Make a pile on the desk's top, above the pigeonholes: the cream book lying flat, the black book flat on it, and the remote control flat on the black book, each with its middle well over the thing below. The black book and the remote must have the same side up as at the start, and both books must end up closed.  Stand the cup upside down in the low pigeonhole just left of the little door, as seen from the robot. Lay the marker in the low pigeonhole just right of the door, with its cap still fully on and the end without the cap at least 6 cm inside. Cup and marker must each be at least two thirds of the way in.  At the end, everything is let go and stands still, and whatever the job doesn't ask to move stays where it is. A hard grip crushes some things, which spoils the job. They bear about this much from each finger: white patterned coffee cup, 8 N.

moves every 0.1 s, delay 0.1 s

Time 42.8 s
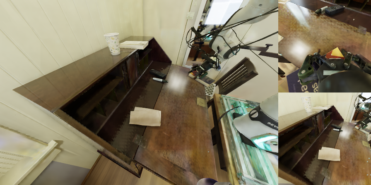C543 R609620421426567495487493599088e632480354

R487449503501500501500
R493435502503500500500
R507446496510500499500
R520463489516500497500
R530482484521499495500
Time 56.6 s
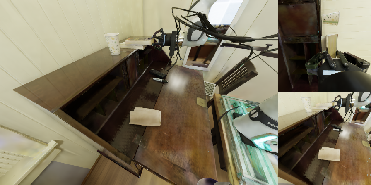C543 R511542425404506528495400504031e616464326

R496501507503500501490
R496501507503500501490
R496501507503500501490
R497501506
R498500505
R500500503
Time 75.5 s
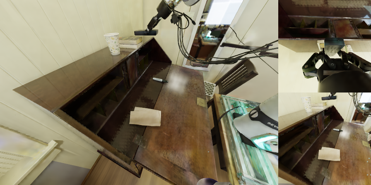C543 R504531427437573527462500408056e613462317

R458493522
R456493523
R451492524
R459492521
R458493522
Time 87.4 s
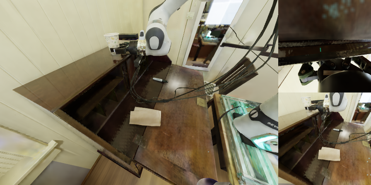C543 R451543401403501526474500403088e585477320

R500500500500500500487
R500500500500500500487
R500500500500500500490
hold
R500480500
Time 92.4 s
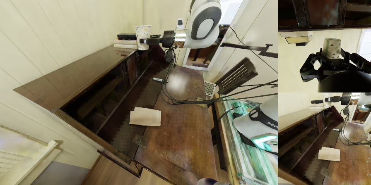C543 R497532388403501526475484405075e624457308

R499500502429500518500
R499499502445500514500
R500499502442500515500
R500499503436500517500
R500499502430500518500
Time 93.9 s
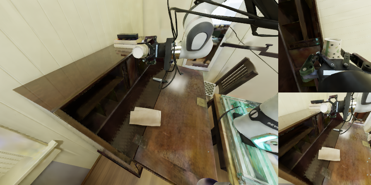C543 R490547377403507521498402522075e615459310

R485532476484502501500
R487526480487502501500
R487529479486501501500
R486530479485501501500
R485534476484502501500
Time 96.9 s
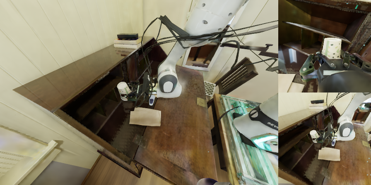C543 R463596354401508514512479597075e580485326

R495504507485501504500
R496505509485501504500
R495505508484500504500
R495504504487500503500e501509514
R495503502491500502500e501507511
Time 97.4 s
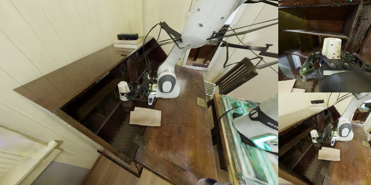C543 R462597357401506515514495599075e580488331

R496502501495500501500
R497502500496500501500
R497502499497499500500
R497502498497499500500
R498502499
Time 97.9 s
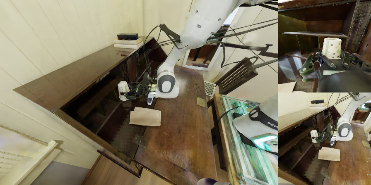C543 R461597357401505515514499599075e581489334

R498502500
R499502500
hold
hold
hold
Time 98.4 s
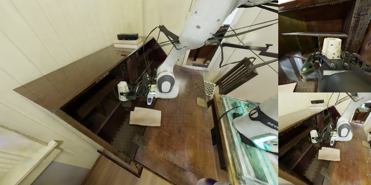C543 R461597357401505514514500599075e581490334

hold
hold
hold
hold
R500499499500500500507
R500499499500500500507
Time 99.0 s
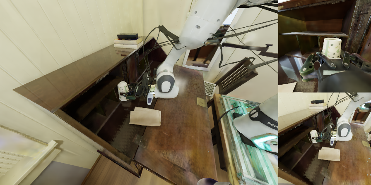C543 R461598357401505514514500599080e581489334

R511499498500500499505
R522498496e514489505
R532497495500500498500e519484505
R537495495500500497500
R537493496
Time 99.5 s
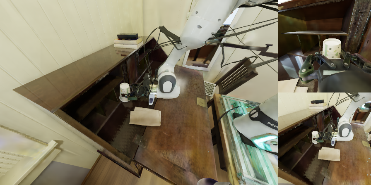C543 R465599356401507514514502599082e582488335

R531491495
R526489493
R522489493502500500500e517485501
R521489494e517487503
R520490496
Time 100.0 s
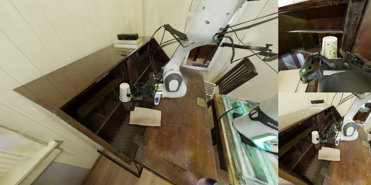C543 R472599355401510513513502599082e586485336

R520491497503501500500
R519491496
R517490495
R514489496e513490501
R512489497e512491501
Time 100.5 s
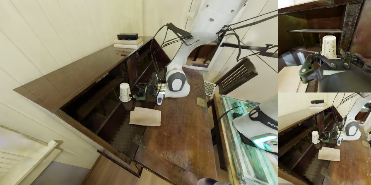C543 R476599354402511514514502599082e589484337

R510490498
R510492499
R508492498
R508492498
R507492498
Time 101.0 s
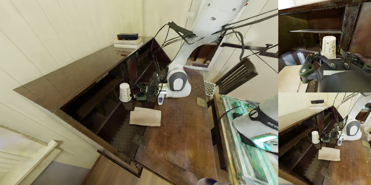C543 R477598354402511514514501599082e590483337

R505494499
R503496500
R501498500
hold
hold
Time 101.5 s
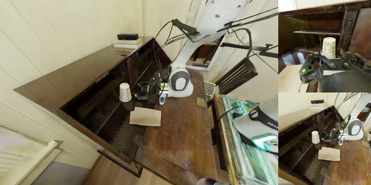C543 R479596354401510514514499599082e592481337

R499502501
R499502501
R499502501
R499502501
R499502501
R499502501
R499502501
R499502501499500499460
R499502501499500499460
R499501501499500499460
R499501501499500499469
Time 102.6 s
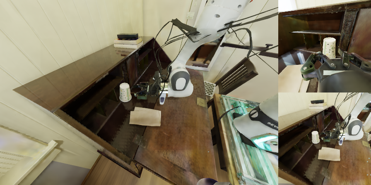C543 R479596354401510514514499599054e592481337

R491502501499500499478
R484504502499500498488e498507507
R476504504499501498500e496511509
R470505507
R467505512500503498500
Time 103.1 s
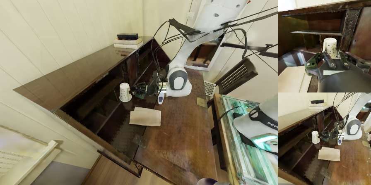C543 R473596355402511514514500599037e591483338

R466507515500504498500
R474507512500504499500
R475507510500504499500e492517511
R476508508501503499500e493517511
R477507508501503498500
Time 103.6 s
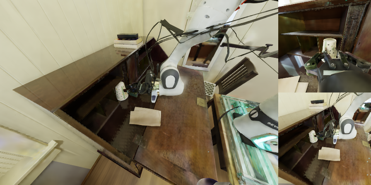C543 R465596358402511517517501599037e589487340

R482507508501503499500
R484506509500503499500
R486506508500503499500
R487505507500503498500e499513512
R487505506501503498500e500513513
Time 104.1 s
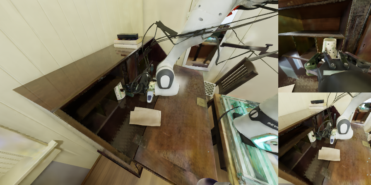C543 R461597360402511518519501598037e587490342

R487504506
R487505508
R489506506
R492505504
R494505502e500508508
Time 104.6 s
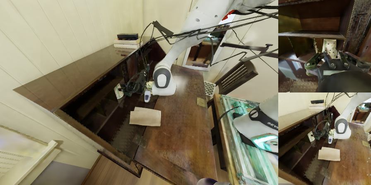C543 R458597362403511520520500598037e588492345

R496505501e501507507
R497504502
R497504502
R498503502
R498502501
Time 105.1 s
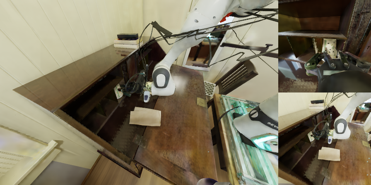C543 R457598362403512520521500598037e588494346

hold
hold
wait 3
R513498497
R525496494
R540493491
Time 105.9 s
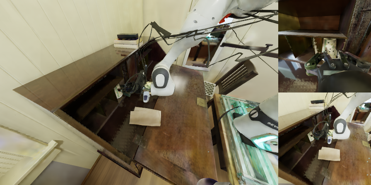C543 R459599362403513521521500598037e590493347

R551489489
R556484488e531466494
R558482494500499498500e534462490
R559482500500499496500
R558482505500498494500
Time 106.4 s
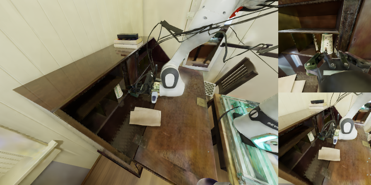C543 R473599362404516523524501597037e596487347

R556484509499497492500
R554486512498497490500
R552486514497497489500
R551486515496497489500
R551487516496497489500
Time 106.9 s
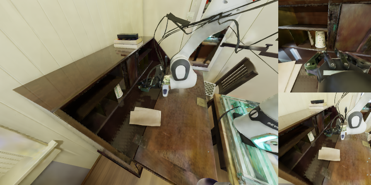C543 R492597371408530523524499597037e606476342

R551488516496498489500
R551489517496498488500
R551490517496498488500
R551490518496499488500
R551490519497499489500
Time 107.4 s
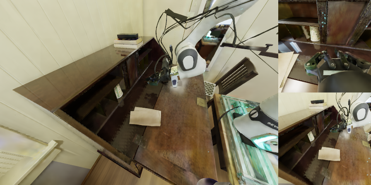C543 R506597379413544521523500597037e612470336

R551491519497500489500
R550491519496500488500
R549495518496500488500
R544497516496500490500
R538500512497500491500
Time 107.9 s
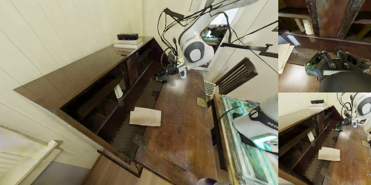C543 R523596389421558520524499597037e617465331

R533501509497500493500
R525501504497499495500
R518504500498499497500
R513506498498499498500
R510508496
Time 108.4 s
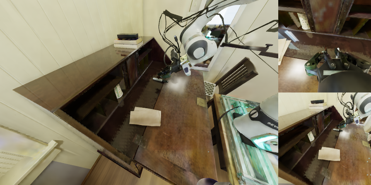C543 R529598392424563519524499597037e618465331

R508510496
R507512497
R506513498499498499500
R506513498
R504511499
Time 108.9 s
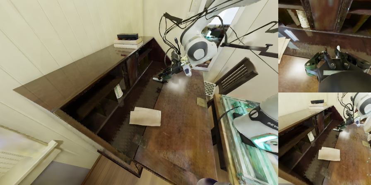C543 R531601392425564519524500597037e618466332

R503507500
R501504500
R501502501
hold
hold
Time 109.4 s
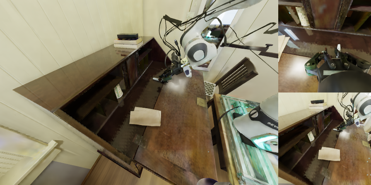C543 R532603392425564518524500597037e618466333

hold
R498500499
R497500498
R498500498
R499500499
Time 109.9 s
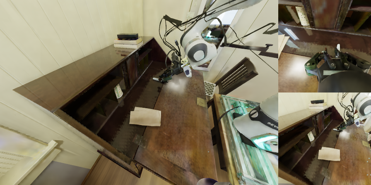C543 R532603392425564518523500597037e618466333

R500500499
R500499500
hold
R507499503499505499500
R515500507499509499500
R526500513499515499500
R535500516500519499500
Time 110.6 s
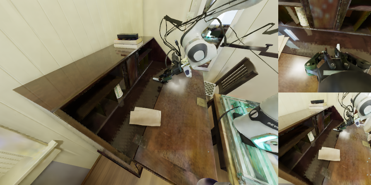C543 R535604395426563522530502595037e618466333

R538499515501519499500
R538497512502518498500
R528495506502512498500
R519493501502507498500
R510500499502504498500
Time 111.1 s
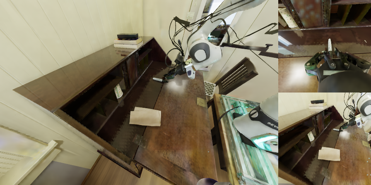C543 R543605399430564533545503589037e619466333

R505507499502503498500
R504512499502502498500
R503516499
R501517500
R500515502
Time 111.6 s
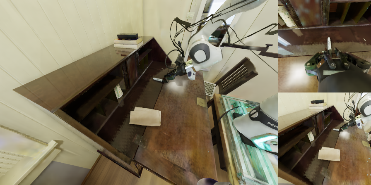C543 R544608399431564534546502589037e619467335

R499512502
R499510503
R499510502
R499510502
R500509502
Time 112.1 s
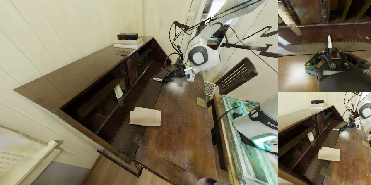C543 R543611399431564534546502589037e618469338

R500507502
R500504502
R500502502
hold
hold
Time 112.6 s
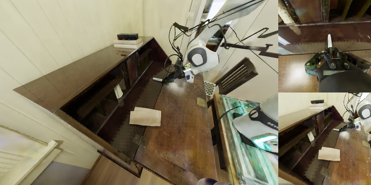C543 R543613399431564534546502589037e618470339

hold
hold
hold
hold
hold
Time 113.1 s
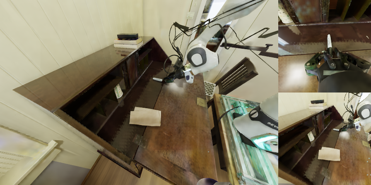C543 R543613400432564536547500588037e618470340

hold
R500500500500500500463
R500500500500500500464
R500500500500500500467
R500500500500500500477
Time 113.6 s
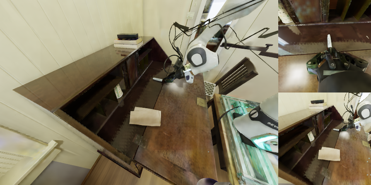C543 R543613400432564536547500588019e618470339

R498487504500500500481
R495474508500500500481
R488474520500499501481
R481477529500498501490
R477483536500497501490
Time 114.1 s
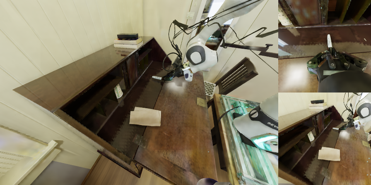C543 R540607406431563537546499589019e618471340

R482491529499497501490
R479499530498497501490
R477505532498497501490
R474506537498497501490
R478506531498497501490
